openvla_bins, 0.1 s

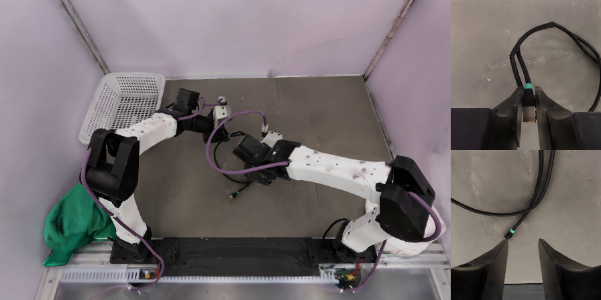R 89 83 810, -3 4 100, 95 30 2, 36. L 5 -49 878, 88 16 45, 9 87 -48, 13. Camera 855, -3 -49 -87

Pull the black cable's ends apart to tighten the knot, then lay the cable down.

123 131 129 123 134 132 109 128 128 128 128 129 129 0
